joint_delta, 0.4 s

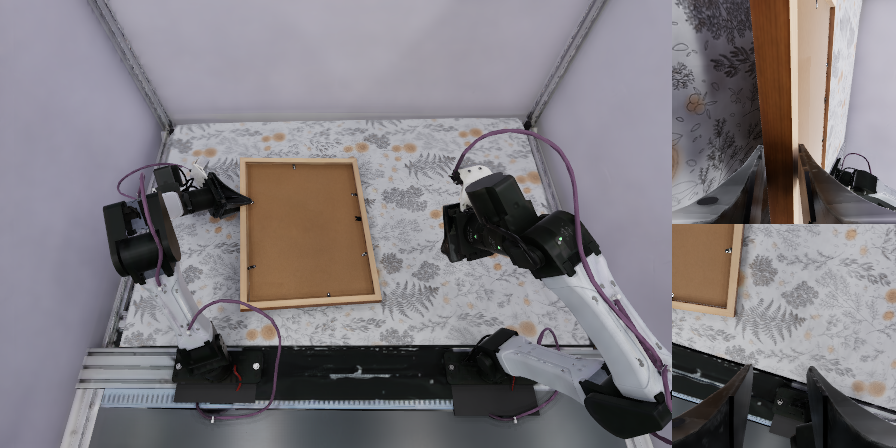R joints 34 59 78 -72 8 18, 183 -193 273, 55 23 -80, 28 -96 -8, 42. L joints 18 115 63 -5 60 -22, 412 285 64, 53 -73 -42, 4 -47 88, 24. Camera -158 19 959, 49 2 -87, 1 -100 -2

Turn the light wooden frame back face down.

R500500500500500500499 L503536477528483512494
